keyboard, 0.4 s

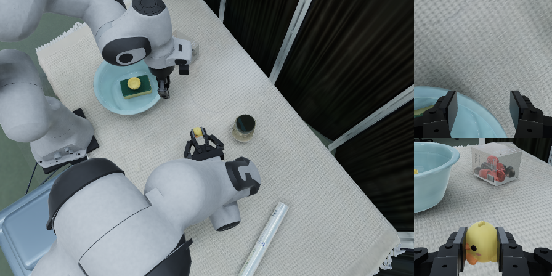R -24 936 301, -26 35 90, 96 0 28, 24. L -125 852 428, 0 99 -10, 2 -10 -99, 46. Camera 1039, 1 96 29, 100 -1 0

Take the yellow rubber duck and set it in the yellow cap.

R> d1 r15 w3 e1 x24 L> d41 r6 s26 i1 q4
